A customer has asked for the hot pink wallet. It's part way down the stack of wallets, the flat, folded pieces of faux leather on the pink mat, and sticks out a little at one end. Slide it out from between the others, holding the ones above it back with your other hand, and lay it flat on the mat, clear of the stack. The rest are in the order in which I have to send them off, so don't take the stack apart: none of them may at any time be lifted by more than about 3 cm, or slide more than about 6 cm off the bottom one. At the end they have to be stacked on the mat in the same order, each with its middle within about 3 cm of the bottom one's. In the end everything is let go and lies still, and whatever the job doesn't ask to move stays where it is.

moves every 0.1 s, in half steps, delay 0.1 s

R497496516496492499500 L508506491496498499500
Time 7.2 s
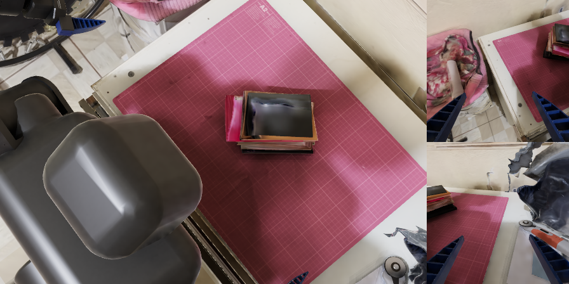C574 R559788261557527578581502441102e459746190 L443762402576560524530500405102e366754335

R494490529493486496500 L517512480493498496500
R485478566487468491500 L532524459484496491494e487484466
R478474594479454490500 L547534442475494489494e484478454
R470468612476446488500 L551544428469494490491
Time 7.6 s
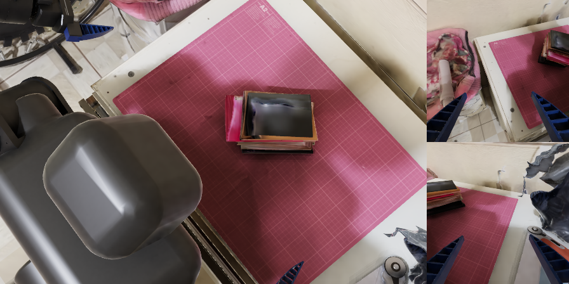C574 R556785272542534584590493458102e472742183 L450765395579558520534487407097e366754330

R464468616476444488500 L555542429471494488494
R458470617476442488495 L558542429468494486491
R455472617476442485495 L560542430466494484493e510516464
R455476614475442484500e717454548 L561542431465492486490e514518465
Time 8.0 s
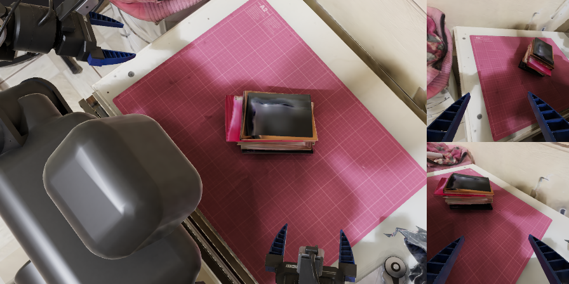C574 R549781295511548587598482497098e509734178 L462773381584553512536463414086e368757322

R454476613476442485500e710450587 L561544431463492484493
R456482607475442484500 L564540434463492482489
R456484607475442484500 L566540435459492481492
R452486612475440484495e629544681 L563538441459492481488
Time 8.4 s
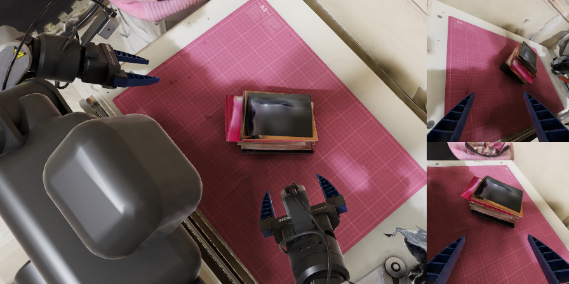C574 R540778314485562577591478535098e543730196 L474782368589545504535437431072e373762314

R443484622473432482495e615550719 L561538447459490481492
R433486624472428481500e595530746 L560536454459490481488e518512479
R429490623469426481500e567498757 L559534458459490481492e509506492
R433496609470430482500e532468740 L551536462457490482488
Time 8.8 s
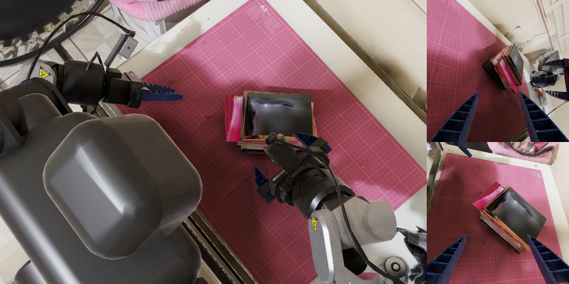C574 R530779333464577553566481573093e558735231 L486790359594533500529416455057e379767309

R442502593475440484500 L550532466456490481492
R450512571476448488500 L548528478459490481489e517518504
R451516561475450489500 L546526484460490482492e510514516
R461518546479460490495e448446626 L534524485466494487491
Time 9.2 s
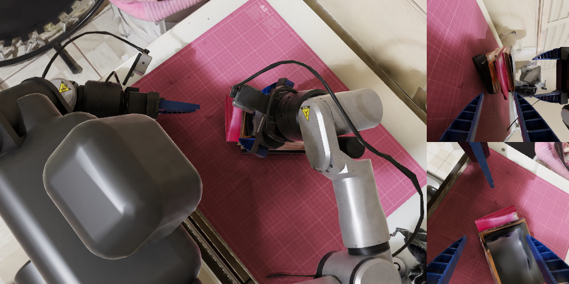C574 R520781348456587521528492596093e556729268 L495796355598520500519403485043e383770308

R467516535484468491495e448444598 L529516491474496488495
R487516521488480492500 L520510498482496490500e502506520
R490510512491486495500 L513506498488498495500e487498528
R497506503495494496500 L504506495
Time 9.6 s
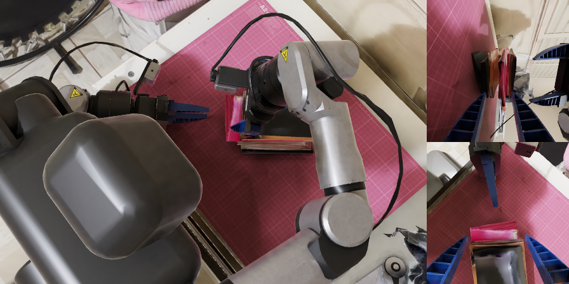C574 R515784353457590505510499599089e548722285 L499798354599513500513401500038e384772310

L503500497
hold
hold
hold
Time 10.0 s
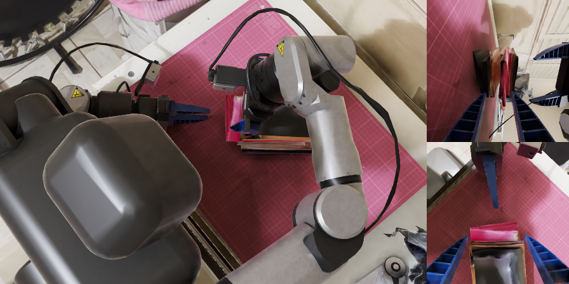C574 R514784353458591504509500600089e547721286 L500799354599513500513401500038e383772311

R501506498500500497482 L511500496500500497500
R501514498499500492482 L521500494
R503526497499500486475 L535498493500500494494
R501532496499500483484e499476504 L545498491501500493494e512516529
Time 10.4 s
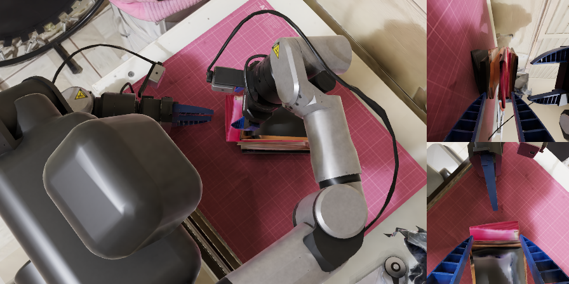C574 R515787353463593504510500599065e547720287 L503798353599511500511401500036e385774313

R498532496498500487491e499472504 L546498492501500493494e510514538
R507530495498500490500 L540500490
R504524498 L534498495
R500520497 L528500498
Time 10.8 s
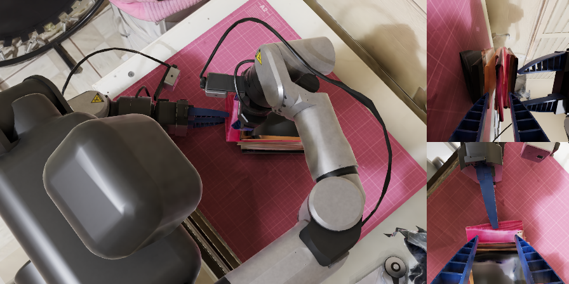C574 R515792353469595504510500599056e546717287 L512798352600508500508400500030e388776317

R498516499e499484502 L520500498
R498510499e499476502 L513500498e496500526
R508504499 L504500498500500500470e492498522
R506500500 L500502497500502500470
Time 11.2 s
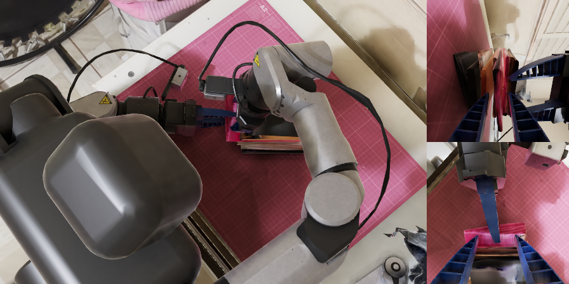C574 R515794352469595503510500599056e546716288 L515798352600508500508400500016e389777320

L501502498500502500484
L500502500500500500493
L498504499500500500493
L497504500500500500493
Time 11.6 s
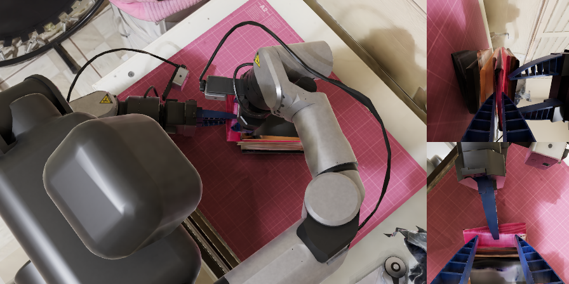C574 R515794352469595503510500599056e546715288 L515798352600507500507400500008e389777321

L499498502500500497493
R503500500 L500494500499500492493
L500490500498500490493
R504500501 L499488502498500490493e504502498
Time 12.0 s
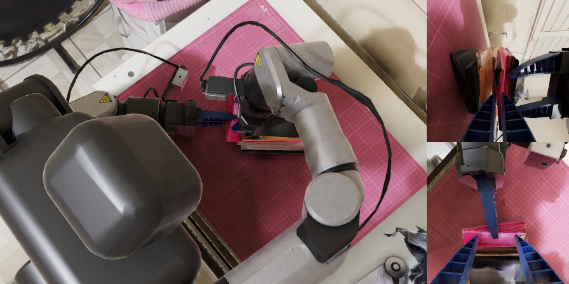C574 R515794353469595503510500599056e546715288 L514798351600504499504400501008e390778319

Re499484502 L500488503501498493493e499500504
Re499484502 L503494500
R506502500 L504494498
L503492500
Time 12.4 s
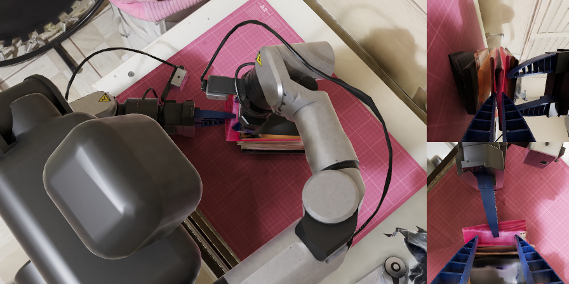C574 R515794352469595503510500599056e546713288 L514797352600502500502400500008e390778319

L503492500
L501492498
L501496498
hold
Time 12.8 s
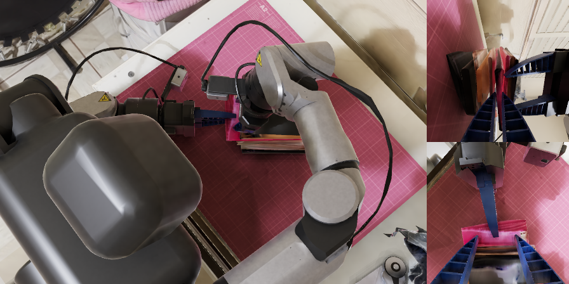C574 R516794353469595503510500599056e546713288 L514796352600501500501400500008e390778319

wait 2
L494500500
L486500501
L470500501
L456498502e469478497
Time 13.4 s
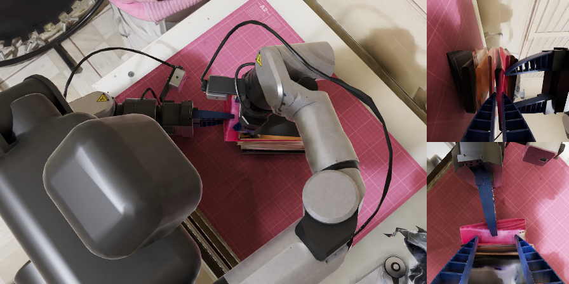C574 R515794353469595503510500599056e546713288 L512796351600501500501400500008e388776318

L439498503e458470491
L428498501
L421498501
L419498502
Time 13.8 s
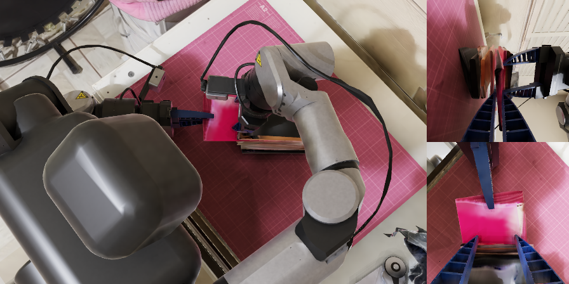C574 R515794353469595503510500599056e546713288 L498796351600500500500400500008e381770314

L419498502
L419498502
L422500502
L424502503e470462492
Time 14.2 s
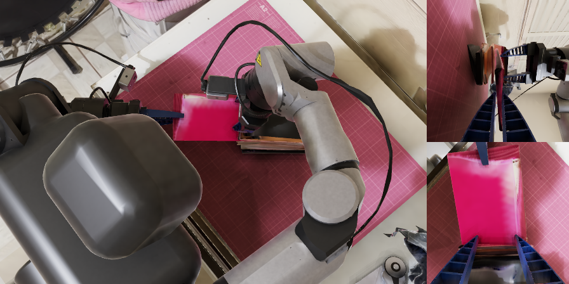C574 R515794353469595503510500599056e546713288 L483795351600500500500400500008e375763309

L443502502e477470499
L463504500
L482504500
L490504502
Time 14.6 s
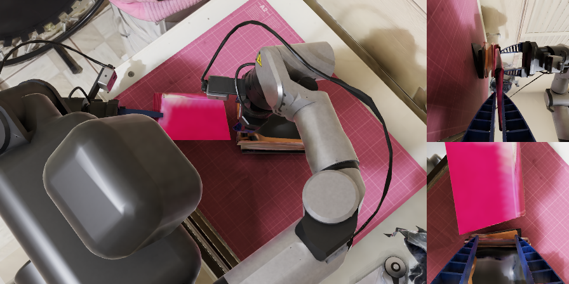C574 R516794353469595503510500599056e546713288 L475795351600500500500400500008e372759308

L497502500
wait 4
R498492499 L494502500499506502493
R497484500 L492502501499512502493
R499464502500500503500 L486500507502524501493
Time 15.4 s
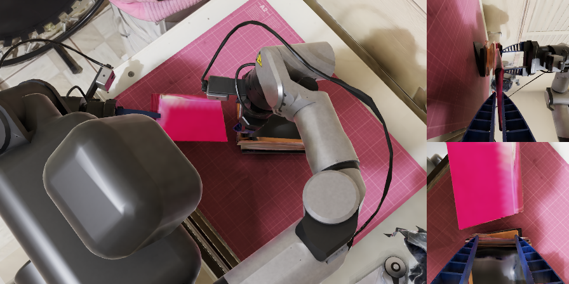C574 R516793352469595503510500599056e546713287 L473795351600501496501400501008e370758313

R497450503502500507500 L481500510502534504493
R506444505505500512500 L482502521503540505493
R510444503503500518500e506474490 L485504527505542507493
R515452505501502517500e502474494 L489506538505540510493
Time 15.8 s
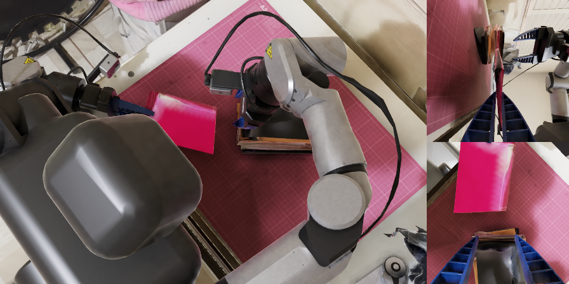C574 R515783352459591504509500600056e547710286 L469796354595505469505400499008e370759331

R522464505502502510500 L489506543505540510493
R514478502502500507500 L493508552508540509493
R506486502 L496512557508538512493
R502494501 L498522561513534516493e556472619
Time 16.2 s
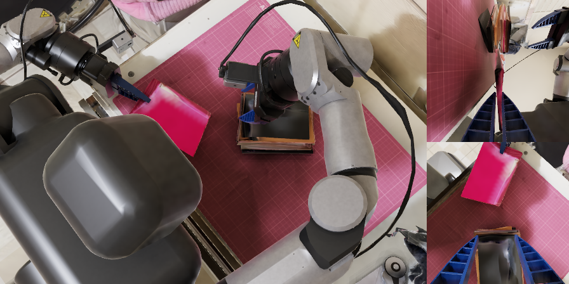C574 R518778352455589504510500600056e547707285 L467798363581514444512401493008e376757355

R499496502e496480502 L499528560516528519493e559466606
Re494478500 L499530538516516519493
R507500501 L499532517516506519493
L496532505516502519493e492462519
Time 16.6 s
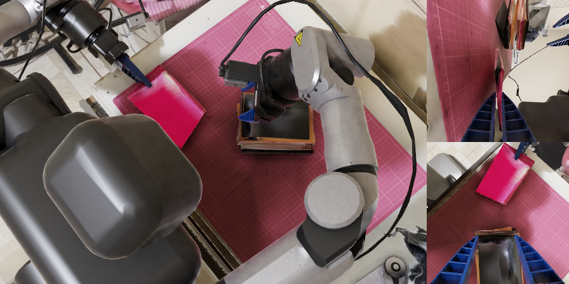C574 R518777352455589504510500600056e547705285 L467804372571531436523405480008e383752370

L496530502517502517493e489458519
L491530498513502516493
L491526495510500513491
Re496484502 L493520496505500510490
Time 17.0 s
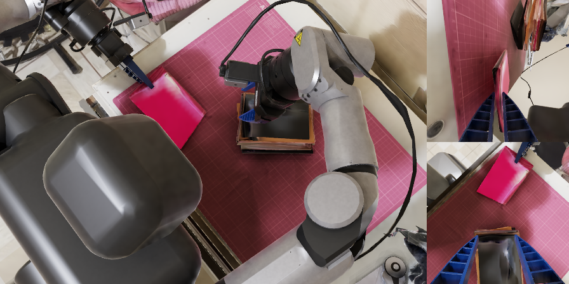C574 R518777352455589505510500600056e547704285 L467807372568543440532410472012e382746373

Re496484502 L493512496502502504489
R508502499 L494508498
L494508498
L494510498
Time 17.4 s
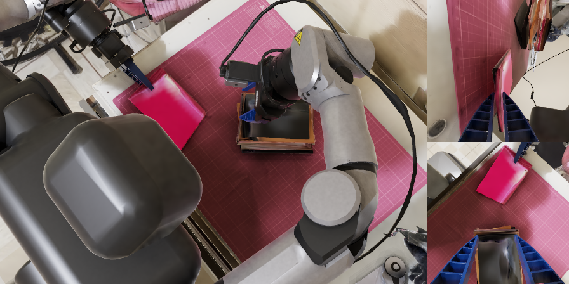C574 R518777353455589505510500600056e546703286 L467808372567543440532410471012e382746373

L494510498
L496508499
L498504499
hold
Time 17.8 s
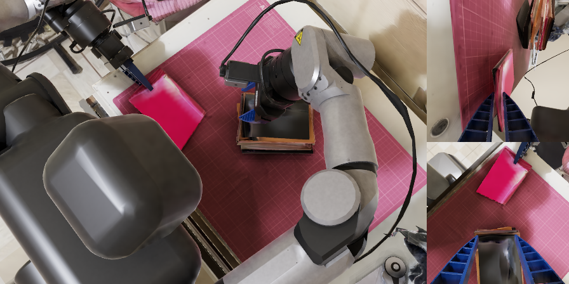C574 R518777352455589504510500600056e546703286 L466809372566544440533410471013e382746373

hold
hold
L498500499500500500514
L500500500500500500510
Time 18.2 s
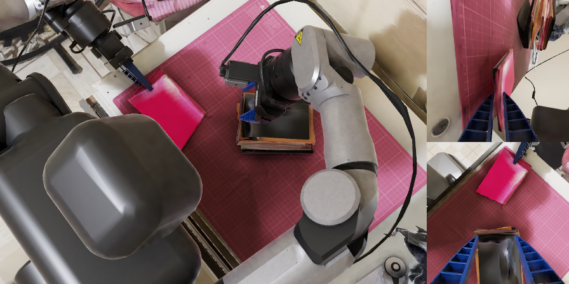C574 R518777352455589505510500600056e546703286 L466810372566545440534411470015e382746373

L503496500498498499507
L506492502
L505494504
L503496503
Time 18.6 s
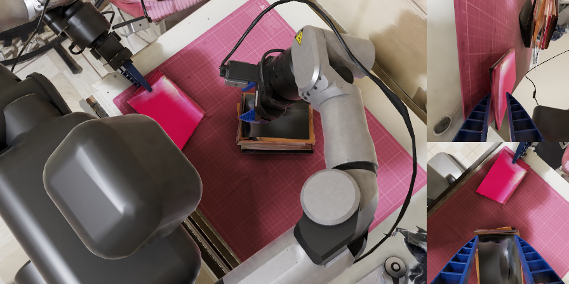C574 R518777353455589505510500600056e546703286 L466810372566545440534411471023e382746373

L496498507
L490498512
L475498523
L467496532
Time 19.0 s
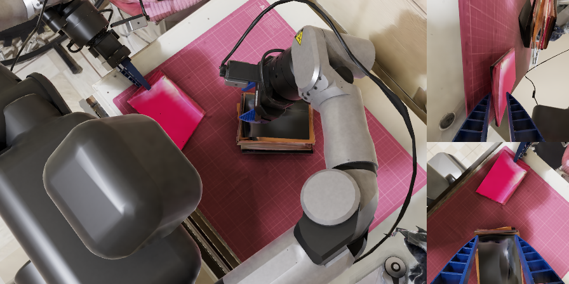C574 R518777353455589505510500600056e546703286 L463809374566544439533410471023e382745373

L459486542e504474517
L457476545e503466521
L458458537500500503506
L466440531500500503507
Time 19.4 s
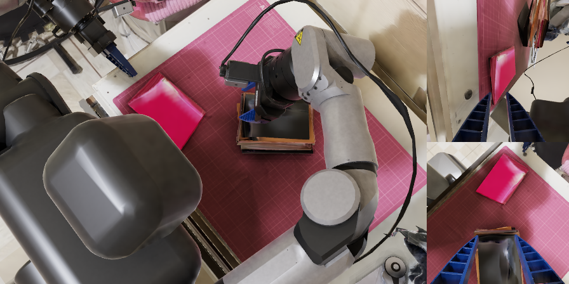C574 R518777353455589505510500600056e546703286 L455804382567544440533410471024e382740375

L477446520502500501506
L487462510
L493482502e501470508
L499494502e503480508
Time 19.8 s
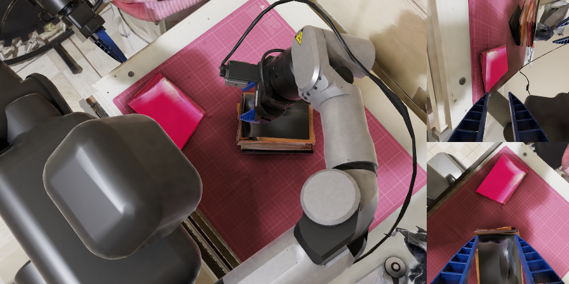C574 R518777353455589505510500600056e546703286 L452795385567544440533410471030e380733377

L497502497
hold
hold
hold
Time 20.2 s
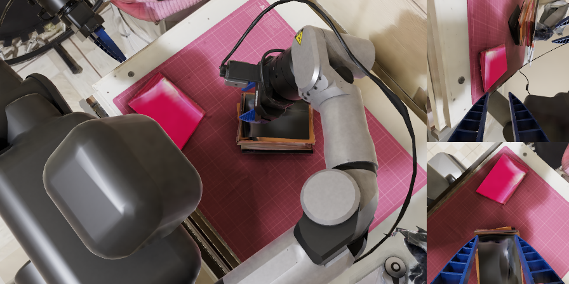C574 R518777353455589505510500600056e546703286 L452795384566544440533410471030e380731377

hold
hold
hold
hold
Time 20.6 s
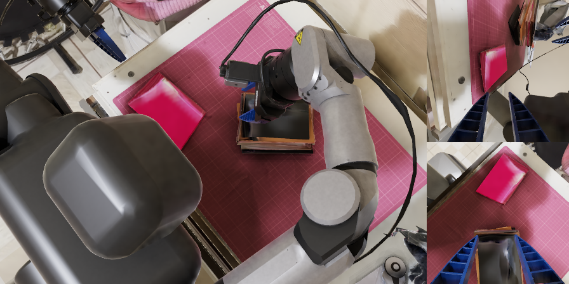C574 R518777353455589505510500600056e546703286 L452795384566545440534411471030e380731377

hold
hold
hold
hold
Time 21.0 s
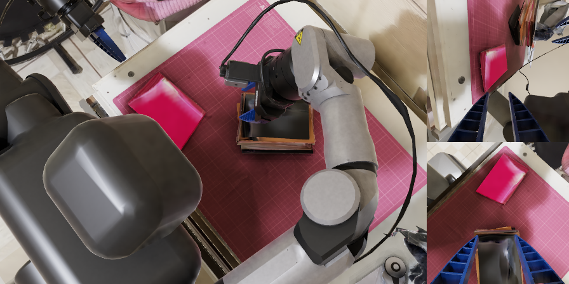C574 R518777353455589505510500600056e546703286 L452795384566545440534411471030e380731377

hold
hold
hold
hold
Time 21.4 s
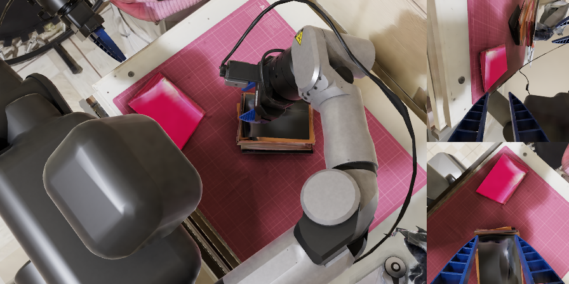C574 R518777353455589505510500600056e546703286 L452795384566545440534411471030e380731377

done
